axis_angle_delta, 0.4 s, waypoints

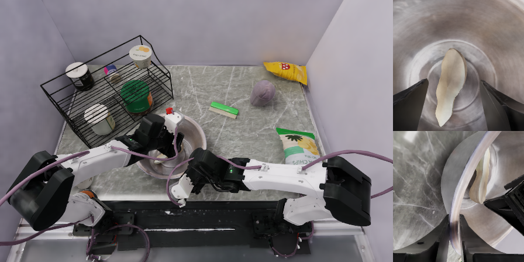R 168 12 101, 23 61 -76, 59 53 61, 15. L 282 80 87, 55 -50 -67, -63 -77 6, 73. Camera -123 8 861, 51 -2 -86, -1 -100 2

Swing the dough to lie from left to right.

right position: 0.0 0.0 0.0; rotation: 0.82 0.26 0.50 0.1; gripper: 0.7
left position: -0.8 0.5 -0.3; rotation: 0.78 0.62 -0.11 13.2; gripper: 7.3
